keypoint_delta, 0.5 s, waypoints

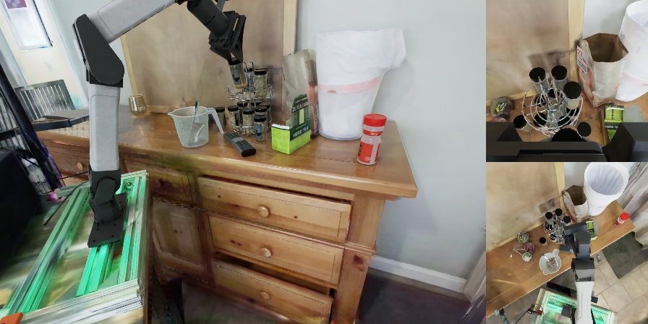R -31 58 796, 50 57 65, 78 3 -62, 41. Camera 340, -3 47 88, 100 7 0

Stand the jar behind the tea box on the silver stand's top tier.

R513506523520490488458487543
